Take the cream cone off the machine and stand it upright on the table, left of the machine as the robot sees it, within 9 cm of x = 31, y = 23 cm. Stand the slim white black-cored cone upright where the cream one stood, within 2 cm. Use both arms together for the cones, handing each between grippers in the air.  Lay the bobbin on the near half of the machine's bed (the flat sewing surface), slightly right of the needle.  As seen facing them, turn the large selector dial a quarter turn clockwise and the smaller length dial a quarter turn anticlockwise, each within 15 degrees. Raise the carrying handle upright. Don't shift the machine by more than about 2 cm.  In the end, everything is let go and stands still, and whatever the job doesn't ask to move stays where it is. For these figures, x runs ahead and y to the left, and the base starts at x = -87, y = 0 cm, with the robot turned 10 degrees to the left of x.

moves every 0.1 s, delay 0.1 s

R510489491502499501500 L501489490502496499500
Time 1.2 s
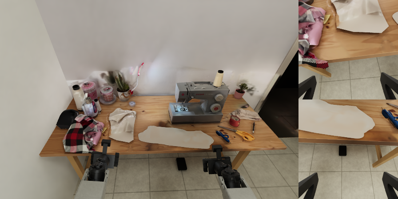C537 R589688364506562578599488502089e581655212 L445685369492561579599514499089e455656216 E500538

R519478482504498501500 L501478480503492499500
R531469474507498501500 L506468470505489498500
R537469469507498501500 L508466465505488497500
R535468468506498501500 L508464463506487497500
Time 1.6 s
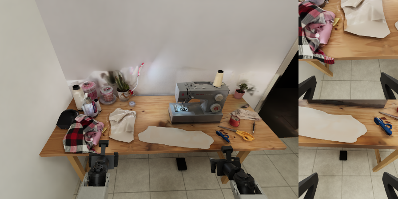C537 R600675355502554584600492503089e587653202 L447672359481555581598511516089e466655207 E500538

R531467469506497501500 L507463463506487497500
R530466469507497501500 L505463463505487497500e526494469
R532466469507497501500 L504463463505487497500e519493470
R532467469506497502500 L504463464506488497500
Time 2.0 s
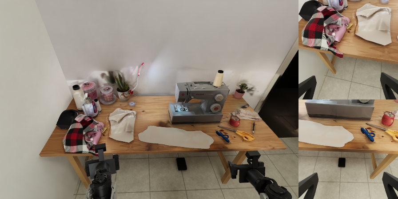C537 R613660343497544590600494506089e595650189 L448657345467549580594506534089e480652196 E500538

R530467470506497502500 L504463464506487497500
R525471474505497501500 L504471471505489497500e512493478
R521477478504498501500 L504478478503492498500e495497483
R519480481504498501500 L499481483503495500500
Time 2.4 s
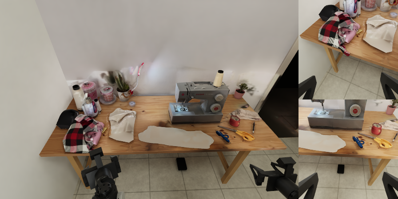C537 R624649334494537593600496508089e599646180 L452648336459547578589500546089e485650189 E500538

R510488488503498500500 L494488488501496501500
R511488488502498500500 L499494494e483502495
R516482485503498501500 L500499498e473504498
R521475482505498501500 L498498500
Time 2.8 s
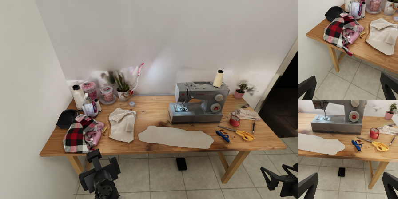C537 R629642328490532594599498511089e601644176 L451645333457547577587499549089e482650187 E500538

R513487488 L494497499
R510489488502499501500 L498498499e487502499
R512484486503498502500 Le483502499
R517479485504499501500
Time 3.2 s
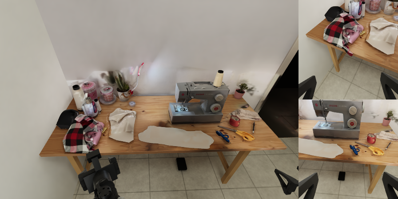C537 R635634323488526596599498513089e603641172 L450645332456546577587501549089e477651186 E500538

R514487487502499500500 L498498500
R507491491501498501500
R506491493501499501500
R507492494502500500500 Le490501500
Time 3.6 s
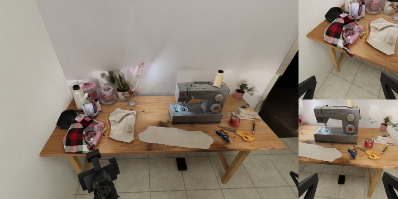C537 R641629318487523596599499513089e604640169 L449645332455546577587501550089e474651186 E500538

R505494495 Le490501500
R504496496501499501500
R503496496
R504496497
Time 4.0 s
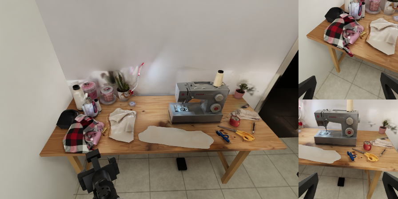C537 R643626316487521597599499514089e604639168 L449645332455545577587502550089e472652187 E500538

R504497496
R503497497500499500500
R501499498
hold
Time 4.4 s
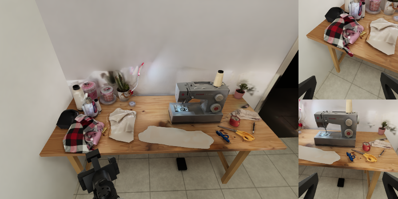C537 R644625315486520597599499514089e605639168 L449645332455546577587501550089e472652187 E500538

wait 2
B505500500
B510500500
B515500500
B518500501
B520500501
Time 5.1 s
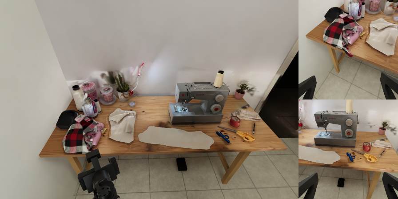C537 R644624313487521597599499514089e604637166 L449643332456546577587501549089e471650186 E500538

B520499501
B520499501
B520499501
B520499502
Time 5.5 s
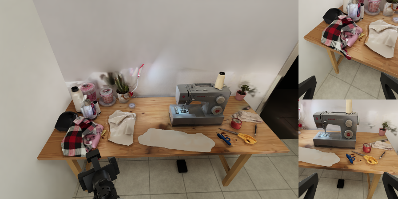C538 R645626312487521597599499514089e605639165 L450645330456546577587501549089e472652184 E500538

B520499502
B520499502
B520499501
B520499501
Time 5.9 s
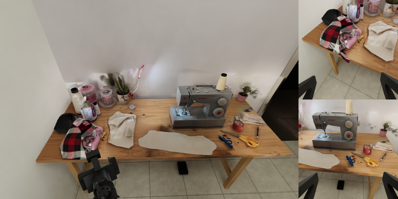C537 R646625311487521597599499514089e606638164 L451644330456546577587501549089e473651184 E500538

B520499502
B520499502
B520499502
B520498501
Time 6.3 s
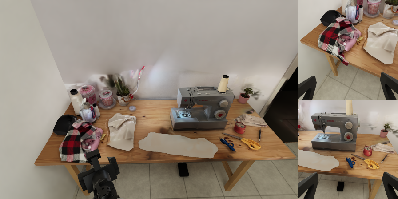C538 R640630312486521597599499515089e601643165 L445649329455546577587501550089e468656184 E500538

B520498501
B520498501
B520499501
B520499502
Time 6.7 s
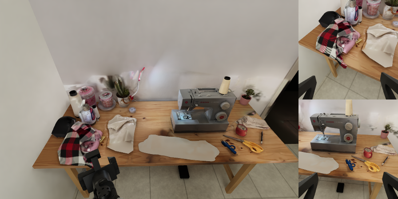C538 R643632310487521597599499514089e602645163 L448651329456546577587501549089e469658183 E500538

B520499502
B520499502
B520499502
B520499501
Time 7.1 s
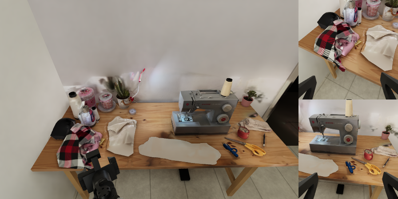C537 R642624316485521597599499515089e604637168 L446644332455546577586501550089e470651187 E500538

B520499501
B520498501
B520498502
B520498502
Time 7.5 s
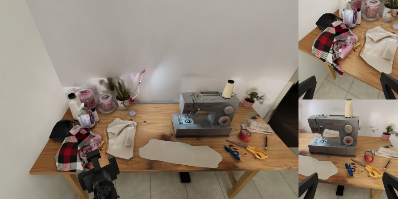C538 R642628315486521597599499514089e603641167 L447648332455546577587501550089e470655187 E500538

B520499502
B520499501
B520499501
B520499502
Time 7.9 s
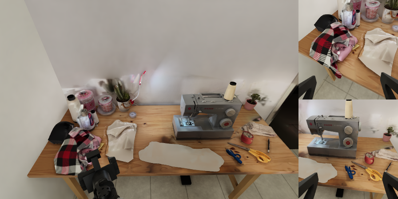C538 R645625313487521597599499514089e605638166 L449644332456546577587501549089e472651186 E500538

B520499502
B520499501
B520499501
B520499501
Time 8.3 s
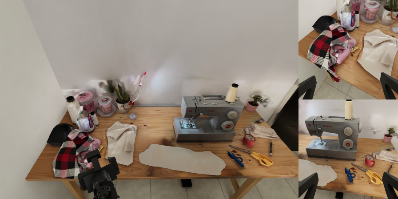C538 R641627310487521597599499514089e601640163 L446646329456546577587501549089e468653183 E500538

B521499502
B521499502
B521499502
B520499502
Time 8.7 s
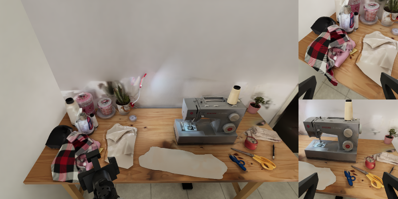C538 R643626312486521597599499515089e604639165 L448645329455546577587501550089e471652184 E500538

B520499501
B520499501
B520499502
B520499502
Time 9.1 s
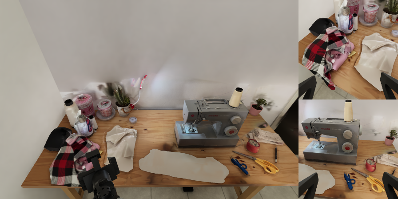C538 R643625312486521597599499514089e604638165 L448644331455546577587501549089e471651185 E500538

B520499502
B520499501
B520499501
B520499501
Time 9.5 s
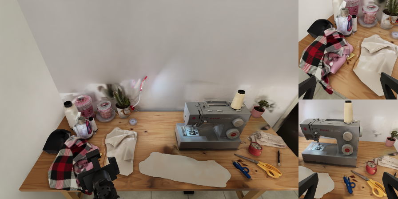C537 R643626313486521597599499514089e603640165 L448646331455546577587501550089e470653185 E500538

B520499502
B520499502
B520499502
B520499502
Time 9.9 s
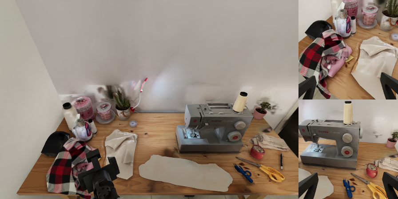C538 R642626313486521597599499515089e604639166 L447645330455546577587501550089e470652184 E500538

B520499501
B520499501
B520499501
B520499502
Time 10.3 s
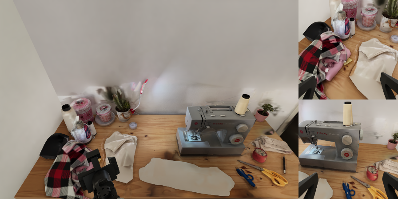C537 R643622314486521597599499514089e603635167 L448642333455546577587501549089e470648187 E500538

B520499502
B520499502
B520500501
B520500501
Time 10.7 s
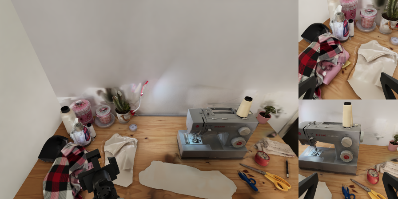C538 R643624313487521597599499513089e603637166 L448643332456546577587501549089e470650186 E500538

B520500502
B520500502
B520500502
B520500501
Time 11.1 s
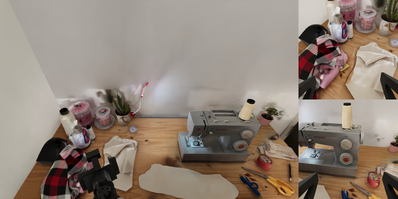C538 R643630309487521597599499514089e602643162 L447650328456546577587501549089e469657182 E500538

B520500501
B520500501
B520500502
B520500502
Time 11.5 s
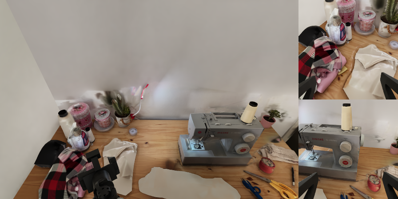C538 R642624315485521597599499516089e605637167 L447644330454546576586501551089e471651185 E500538

B520500502
B520500501
B521501501
B521501502
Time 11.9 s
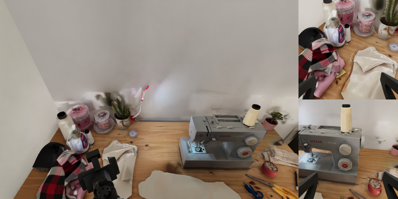C538 R639630310487521597599499513089e598643163 L444650330456546578587501549089e465657184 E500538

B521501502
B520501502
B520500501
B520500501
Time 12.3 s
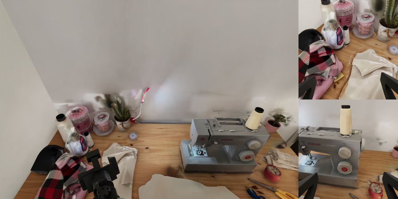C538 R646622310486521597599499514089e606635163 L450642328455546577587501550089e473648182 E500538

B520500502
B520500502
B520501502
B520501501
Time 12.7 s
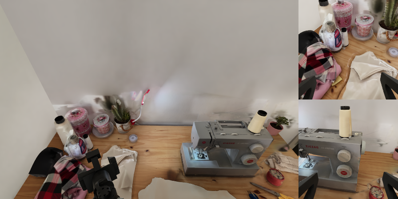C539 R644623313488521597599499512089e602637166 L449643335457546578588501548089e469650188 E500538

B520501501
B520501501
B520500501
B520500502
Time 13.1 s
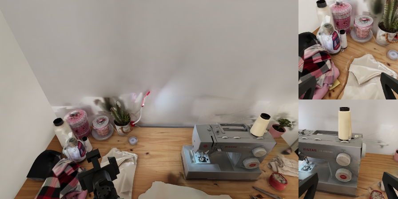C538 R643625315486521597599499515089e604638167 L448644331455546577586501550089e471651185 E500538

B520500502
B520500502
B520501501
B520501501
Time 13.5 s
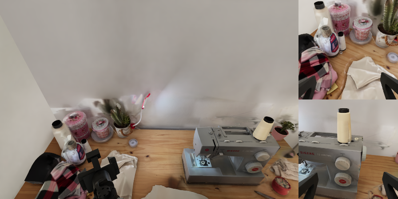C538 R641624312486521597599499515089e602637164 L446643329455546577587501550089e469650183 E500538

B515501501
B511501501
B506501501
hold
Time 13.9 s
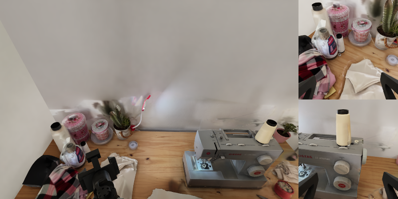C538 R644621310486521597599499515089e606634162 L449640327455546577587501550089e472647181 E500538

hold
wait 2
R500501510501494501500
R500503520501488501500
R504503530501485500500
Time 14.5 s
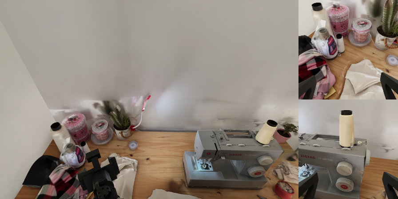C538 R642627313479520596598501522089e607638167 L448645330456546577587501549089e469652184 E500538

R504500535502483499500
R504500536502482499500
R505500535501482499500
R505499535501482499500
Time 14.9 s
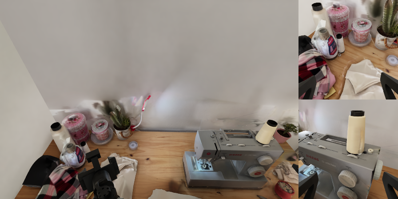C538 R642629326454519587589501546089e623635180 L448645330456546577587501549089e469652184 E500538

R506499534502483499500
R506497523502490499500
R506496520501492500500
R501500518501490501500
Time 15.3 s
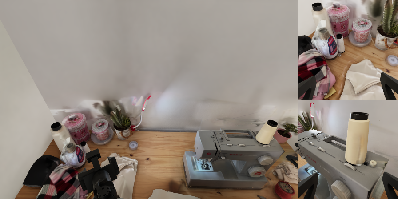C538 R643628335438517577578499562089e635631195 L448645330456546577587501549089e469652184 E500538

R503503520500490500500
R505496517502493499500
R505494513502495499500
R502497511501496500500
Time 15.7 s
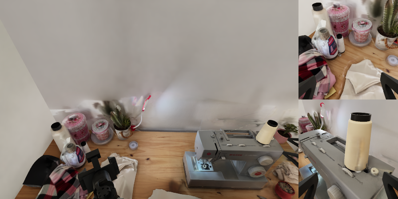C538 R644629342430517570570499571089e640629203 L448645330456546577587501549089e469652184 E500538

R501501509500496500500
R501500508501496500500
R502499508501496500500
R502498509501496500500
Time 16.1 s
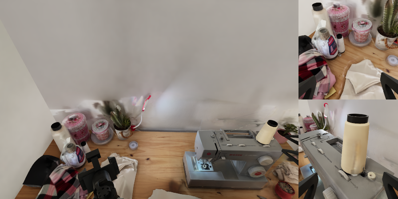C538 R644630344426516565566499575089e641627209 L448645330456546577587501549089e469652184 E500538

R502498507501497500500
R502497504
R501498502
hold
